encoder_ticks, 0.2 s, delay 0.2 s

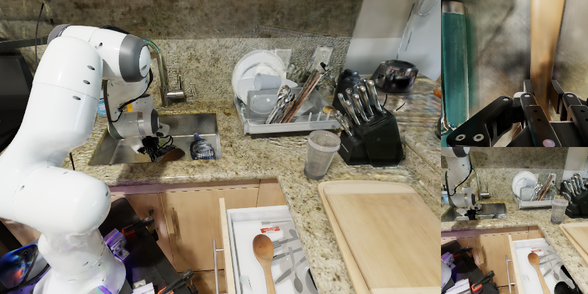R joints 35 43 12 -115 -20 157 61, 383 433 13, 0 0 -100, 0 100 0, 25. Camera 53 -447 779, 51 61 -61, 77 -64 0
2448,2538,2181,735,1821,3832,2740,25

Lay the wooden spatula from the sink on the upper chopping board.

2422,2471,2212,727,1844,3773,2719,0
